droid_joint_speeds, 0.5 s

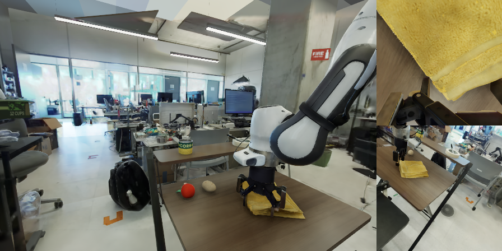R joints -2 49 11 -108 -22 155 -95, 588 108 12, -1 -1 -100, -87 -50 2, 81. Camera 266 513 372, 90 -39 -17, -39 -92 3

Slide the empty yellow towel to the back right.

[-0.21, 0.08, 0.01, 0.17, 0.02, -0.10, -0.28, 0.10]
